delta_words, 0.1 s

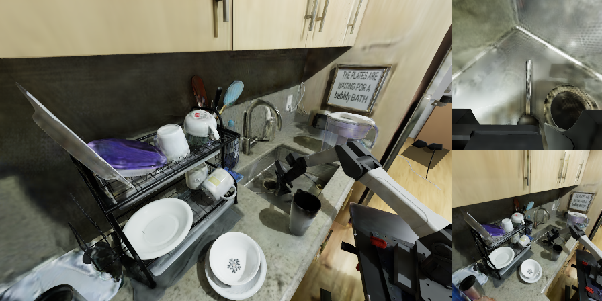R 290 703 710, -69 72 3, 8 3 100, 57. Camera 730, -1 51 86, 100 2 0

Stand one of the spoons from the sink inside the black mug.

R right 1 down 15 away 1 tipaway 1 open 1
